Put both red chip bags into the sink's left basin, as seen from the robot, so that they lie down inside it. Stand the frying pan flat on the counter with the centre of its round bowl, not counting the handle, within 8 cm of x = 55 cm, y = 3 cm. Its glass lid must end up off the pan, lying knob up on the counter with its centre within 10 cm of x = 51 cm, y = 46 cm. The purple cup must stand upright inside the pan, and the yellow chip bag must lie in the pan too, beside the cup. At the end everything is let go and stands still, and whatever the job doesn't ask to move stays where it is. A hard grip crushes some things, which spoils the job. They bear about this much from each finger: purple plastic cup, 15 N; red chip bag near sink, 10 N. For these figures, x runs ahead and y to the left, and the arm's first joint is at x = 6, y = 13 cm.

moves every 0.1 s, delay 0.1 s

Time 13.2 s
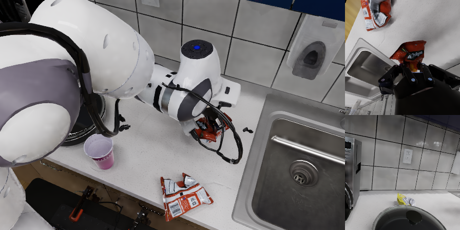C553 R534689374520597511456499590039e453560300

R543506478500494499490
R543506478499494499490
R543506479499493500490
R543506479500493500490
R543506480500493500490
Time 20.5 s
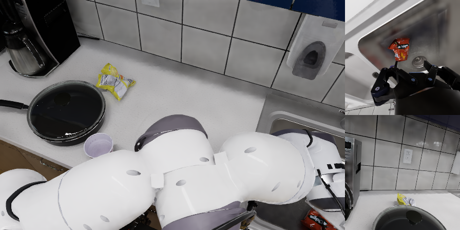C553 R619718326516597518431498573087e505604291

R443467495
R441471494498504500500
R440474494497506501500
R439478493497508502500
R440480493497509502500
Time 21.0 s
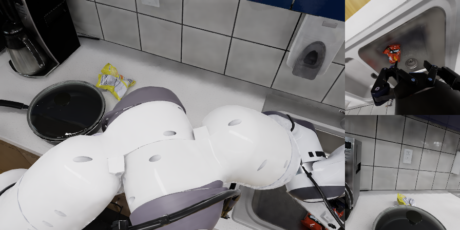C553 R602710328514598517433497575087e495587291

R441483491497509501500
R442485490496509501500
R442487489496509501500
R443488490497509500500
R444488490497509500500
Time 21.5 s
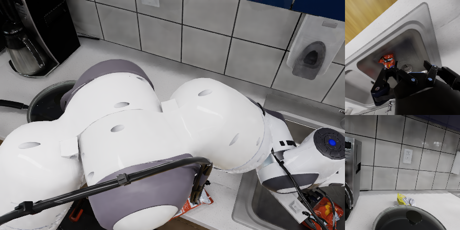C553 R585707329511599513440496580087e486577293

R444487490498509500500
R444487490498509500500
R445486491498509500500
R446486491498509500500
R446486492498509500500
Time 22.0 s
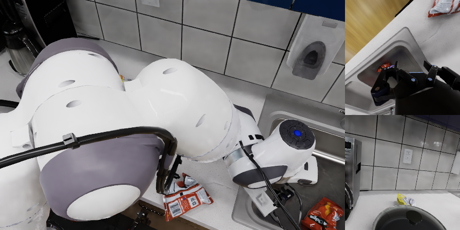C553 R567706330507599509447496585087e476569293

R447487492498509500500
R447487492498509500500
R448487493499509500500
R448487493499510500500
R448487493499510500500
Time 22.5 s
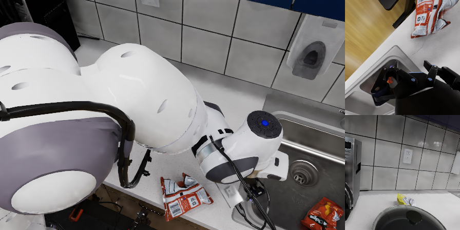C553 R548704330504600505455497589087e465563292

R449487494499509500500
R448486494499509500500
R448486494500509500500
R448486494500509500500
R450487495500509500500
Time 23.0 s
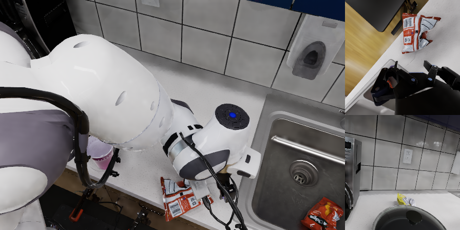C553 R531703331501600502463498593087e455559289

R461488495500507500500
R466488496500506500500
R471489495500506500500
R474490496500505500500
R476490496500505500500
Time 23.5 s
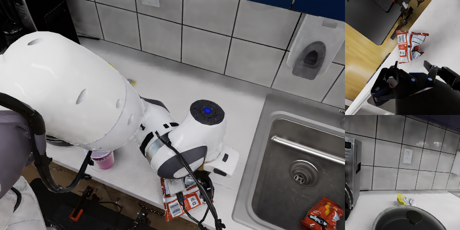C553 R517701331500600501470499595087e446556286

R480491497500504500500
R483491497500504500500
R485492497501503500500
R486492497501503500500
R485492498501503500500
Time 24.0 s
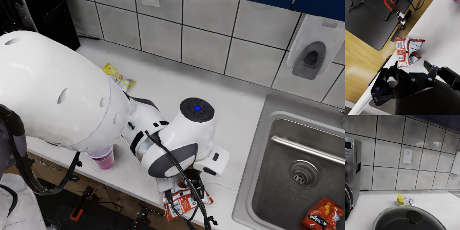C553 R512701331499600500471500596087e443555284

R485492499501504500500
R488492499501504499500
R491492499501503499500
R494493499
R495493498
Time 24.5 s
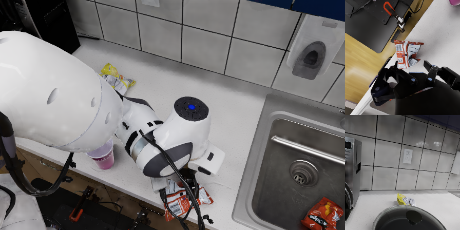C553 R510700331498600500473500596087e441555283

R496494498
R496494498
R496494499
R497495499
R498497499
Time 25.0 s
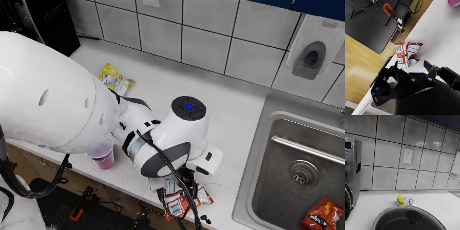C553 R509699331499600500474500597087e439555282

hold
hold
hold
R501502501
R501502501
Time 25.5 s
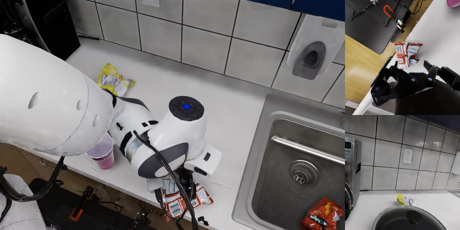C553 R508699330499600500475500597087e438554281

R501502501
R501502501
R501502501
R501502501
R501501501
R501501501
R501501502
R502500502
R502500502
R502500502
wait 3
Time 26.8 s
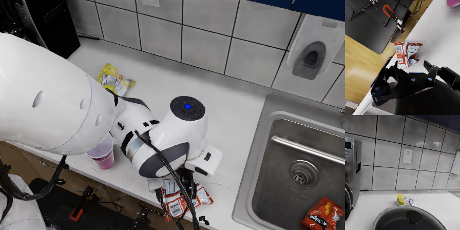C553 R508699331499600500475499597087e439555282

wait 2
R501509498500501500500
R501519496
R501528495
R501533495500502500500
R500527496
R500524497
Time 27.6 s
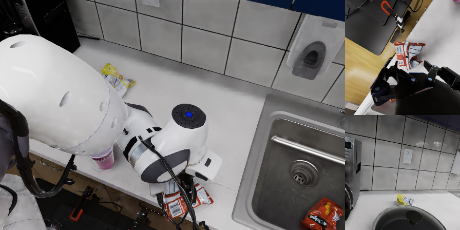C553 R509705330499600500476499597087e444555285

R500520499
R500518500
R500515500
R500513500
R501511500
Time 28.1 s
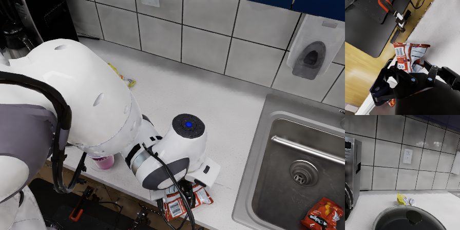C553 R508713329498600500476499597087e451557290

R501510500
R501510501
R501510501
R501508501501500499460
R501505501501500499460
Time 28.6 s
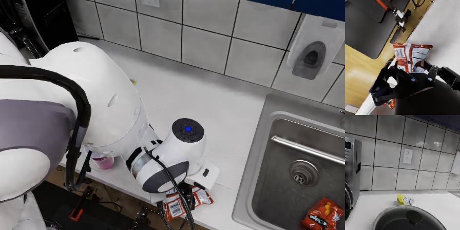C553 R508716329498600500477499597083e454559292

R501503501500500499460
R501501501500500499468
R501500501500500499478
R501500500500500499488
hold
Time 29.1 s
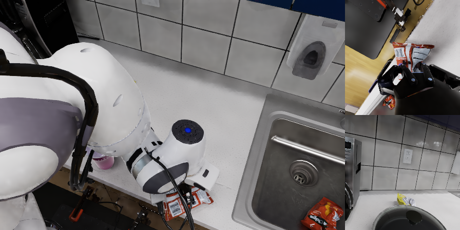C553 R509717330499600501477499597041e455559293

hold
hold
hold
hold
hold
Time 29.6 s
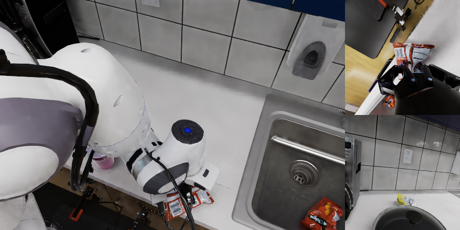C553 R509717330499600500476499597041e455559293

hold
hold
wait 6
R499489500
R499478500
R505464501
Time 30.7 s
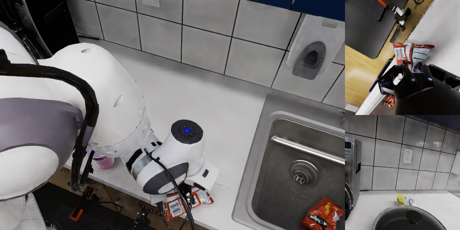C553 R509717330499600500477499597041e454559291

R510451502
R520447504
R526449506
R520463505
R512477503
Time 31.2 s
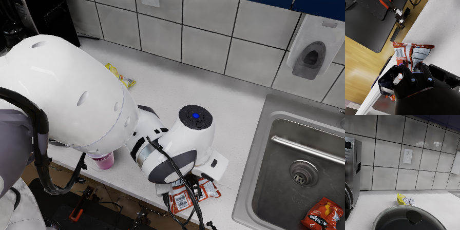C553 R515703331500600501479499598041e447556286

R505488501500497502500
R502493499500497502500
R502494500
R501495501
R500496501
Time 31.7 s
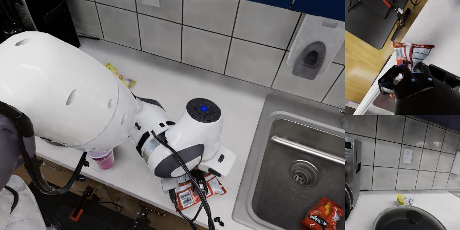C553 R517700331499600500477500597041e445556285

R499498501
hold
hold
hold
hold
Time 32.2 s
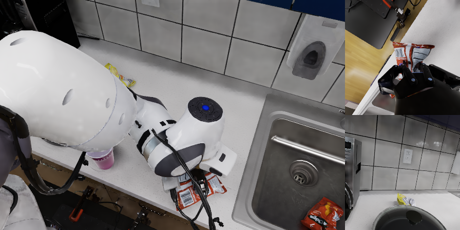C553 R517699331499600501476499597041e445555285

R514502502500496500500
R528503504500491500500
R542504506499487500500
R550508507499486500500
R554511508499485501500
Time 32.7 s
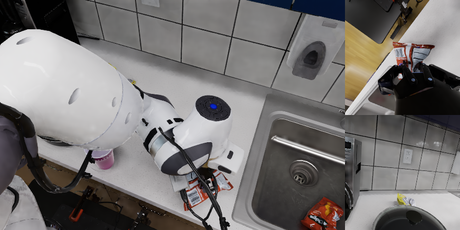C553 R524698332500600502466498594041e448556286

R555514508498485501500
R555515508498485501500
R555515509498484501500
R555515509499484501500
R555514509499484501500
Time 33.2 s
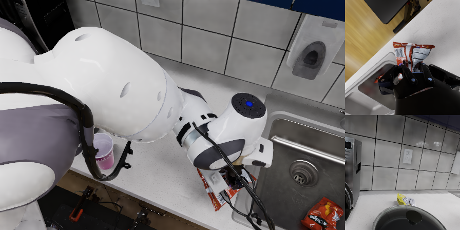C553 R540699333500600501450499586041e458560291

R555514509499485501500
R555515509499485501500
R555516510499484501500
R554516511499484501500
R554517512499484501500
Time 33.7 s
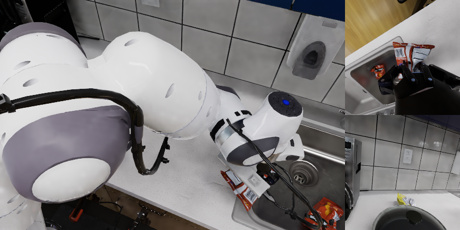C553 R559699335500600501433500575041e470566296

R554517512499484502500
R555518512499484502500
R555518511499484501500
R555522511499484501500
R554526510499483501500
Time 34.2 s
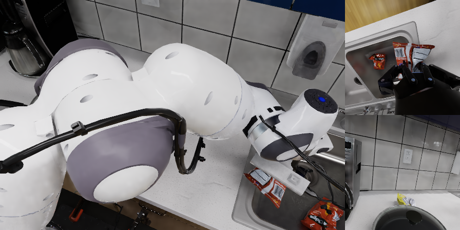C553 R576700337499600501420499560041e481575299

R551534510499485501500
R549540509499487500500
R543549508499491500500
R537555506498495500500
R530560505498497500500
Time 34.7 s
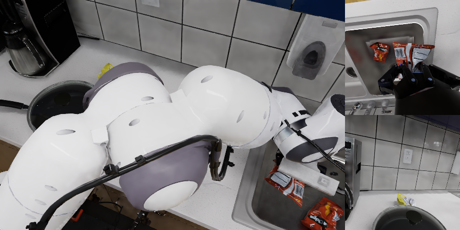C553 R592707340499600502411498546041e493587301

R525562505
R522563504
R520563504
R518562503
R517558503
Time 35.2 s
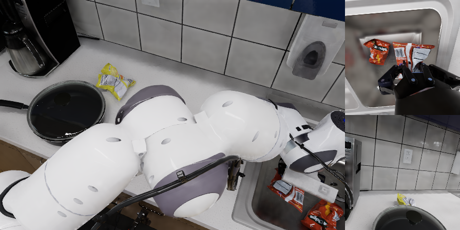C553 R598726341497600500411497545041e501603303

R514550502
R512544502
R509539501
R507535501
R506532500
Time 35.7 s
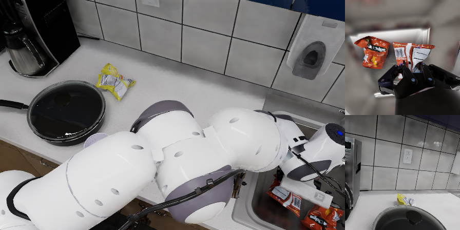C553 R600738341497600500411497545041e505613305

R505528500
R505526500
R504525499
R504525499
R503526499
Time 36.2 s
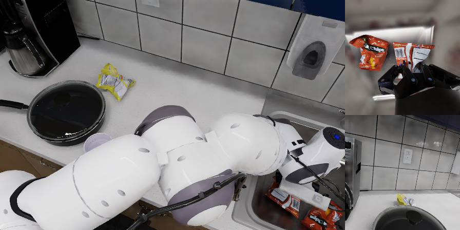C553 R601741342497600500411497545041e506616305

R503527499
R502524499499500498540
R502521499499500498540
R502518499499500498540
R502517499499500498533
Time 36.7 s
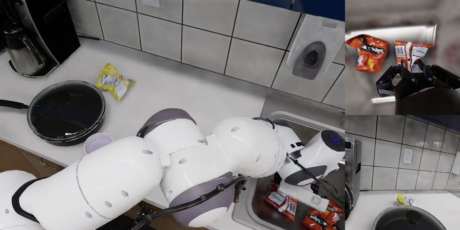C553 R601744342497600500411497545059e506619305

R502517499499500498524
R501516499500501498514
R501512500500502499505
R501506500
hold
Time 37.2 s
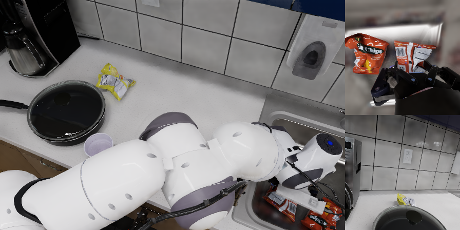C553 R601749341499600500410499544087e507621305

R501497501
R500496500
R498498499
R497499499
R497499499
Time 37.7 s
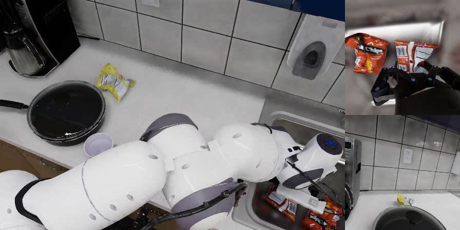C553 R602749342499600500411499545087e507622304

R497499499
R497499499
R497499499
R497499499
R497499499
R497499499
R498499499
R498499499
R499498499
R499498499
R499498500
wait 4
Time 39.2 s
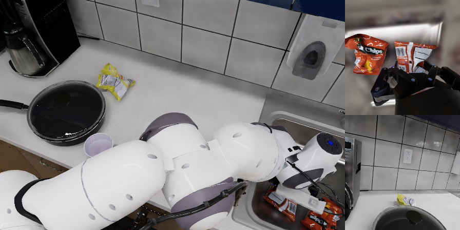C553 R601748341499600500411499545087e507621304

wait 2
R500480500
R500460500
R500438500
R498424499
R495418498
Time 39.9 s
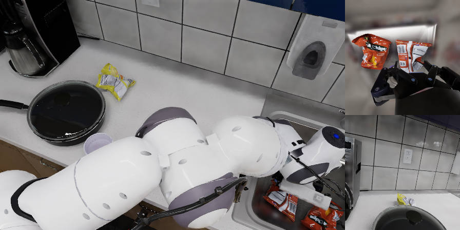C553 R603735342499600500411499545087e505613304

R491419497
R484432497500499501500
R478445498501498501500
R471462500504492502500
R467473501507485503500
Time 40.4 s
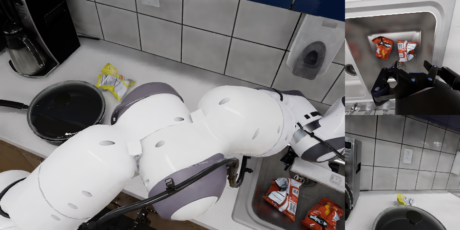C553 R600710343499600500410499544087e499596301

R461482501510480503500
R458486501512477503500
R456489503513477503500
R455490504513478502500
R455491506514478502500
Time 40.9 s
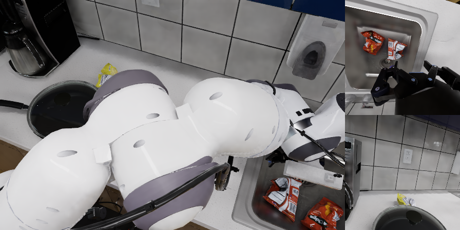C553 R582704344490599509402489517087e492584294

R456491506514478501500
R458490506514478501500
R459489505514479501500
R461489506514479501500
R461488506515480500500
